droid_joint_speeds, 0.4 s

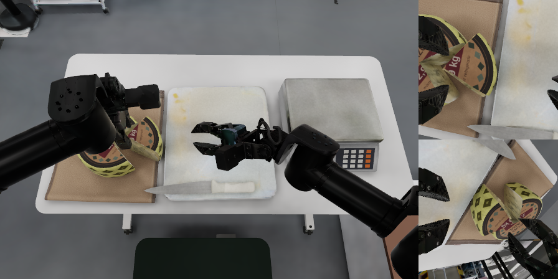R joints -45 -42 69 -95 4 -1 29, 477 28 110, 29 77 -57, 76 18 62, 31. L joints -68 46 -78 -106 -13 68 -82, 471 220 135, 2 -3 -100, -98 -17 -1, 50. Camera 170 -9 866, 37 0 -93, 2 -100 1

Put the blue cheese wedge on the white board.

[-0.12, 0.46, 0.10, 0.65, 0.31, -0.38, -0.08, 0.77, 0.11, -0.02, 0.16, -0.01, 0.05, 0.41, 0.07, 0.54]
